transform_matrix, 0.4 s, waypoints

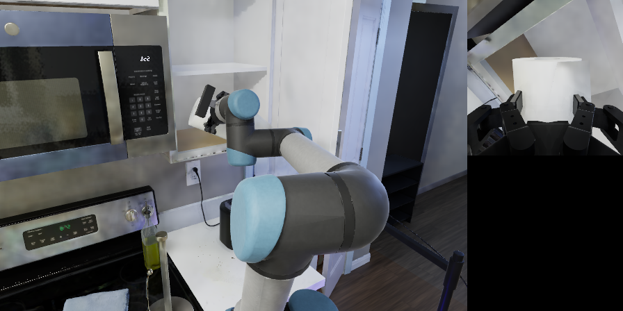R 434 319 654, 83 47 -30, 46 -27 84, 59. Camera -578 116 889, 93 12 -34, 12 -99 0
matrix: -0.316 0.462 0.828 0.434 0.839 -0.271 0.471 0.319 0.443 0.844 -0.303 0.654; gripper: 0.059

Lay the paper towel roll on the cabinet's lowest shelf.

matrix: -0.556 0.441 0.705 0.561 0.827 0.203 0.525 0.388 0.088 0.874 -0.477 0.632; gripper: 0.019
